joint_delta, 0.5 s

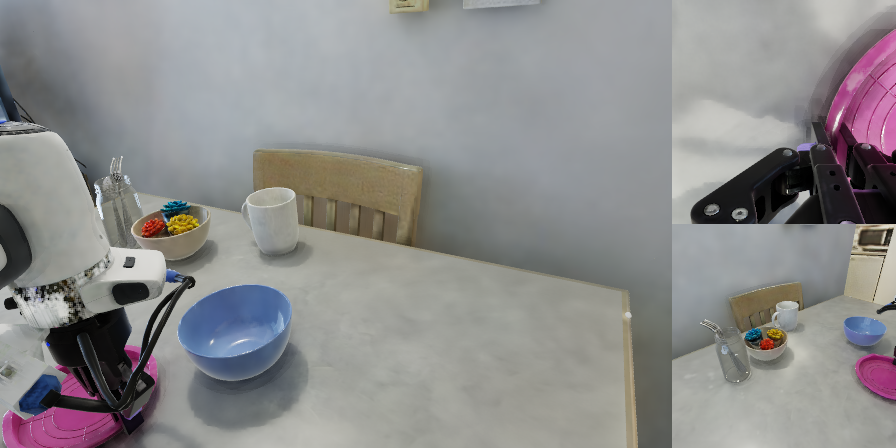R joints -1 20 -5 -145 6 166 -12, 449 -53 20, 0 0 -100, 1 100 0, 11. Camera 283 -465 431, 76 46 -45, 49 -87 -8

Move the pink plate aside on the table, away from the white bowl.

R501499499497500503500525
